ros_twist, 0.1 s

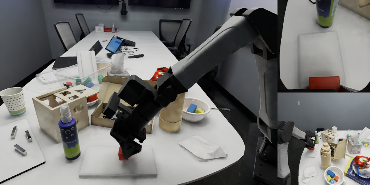R 371 225 52, 49 29 -82, 52 -85 1, 57. Camera 111 554 458, 51 -74 -44, -82 -58 3

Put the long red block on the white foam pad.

twist: {linear: {x: -0.005, y: -0.004, z: -0.001}, angular: {x: 0.00, y: 0.00, z: 0.00}}
gripper: {position: 0.051}
